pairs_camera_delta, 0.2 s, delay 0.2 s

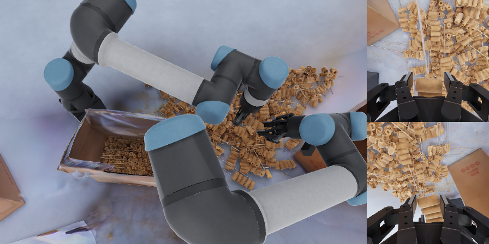R 291 23 864, -57 4 82, -63 61 -47, 38. L 207 -19 882, -9 40 91, 58 -73 37, 51. Camera 1107, 0 -42 -91

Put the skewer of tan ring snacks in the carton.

R: position x=+0 y=+0 z=+0 rotation rx=+0.0 ry=-0.1 rz=+0.0 grip=-1 | L: position x=+0 y=+0 z=+0 rotation rx=+0.1 ry=+0.0 rz=+0.0 grip=-17
